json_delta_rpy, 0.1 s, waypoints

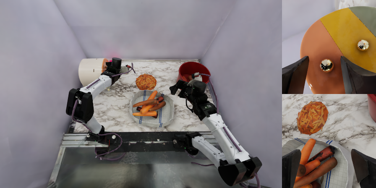R 301 -197 230, 87 26 -41, 11 -93 -36, 90. L 471 304 213, 81 35 -46, -48 -5 -88, 56. Camera -110 16 853, 49 3 -87, 7 -100 0

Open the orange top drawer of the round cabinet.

{"right": {"position": {"x": 0.1, "y": 0.0, "z": 0.1}}, "left": {"position": {"x": -1.1, "y": -1.0, "z": -2.4}, "rotation": {"roll": 0.3, "pitch": 0.1, "yaw": 0.6}, "grip": 0.16}}
